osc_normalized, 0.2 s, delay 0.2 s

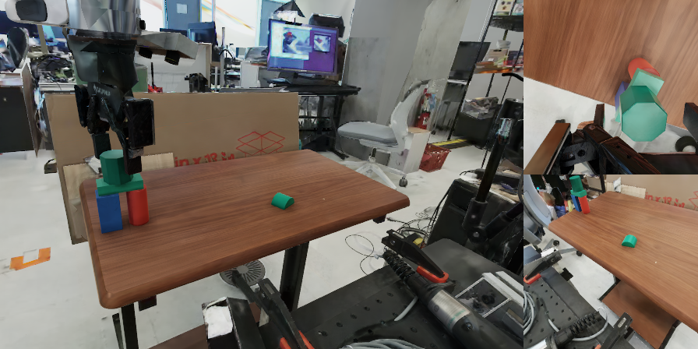R 559 276 103, 0 0 -100, -92 -39 0, 74. Camera 115 314 275, 77 -49 -40, -51 -86 8

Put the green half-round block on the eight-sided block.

[0.002, -0.009, 0.111, 0.001, 0.004, 0.001, -1.00]
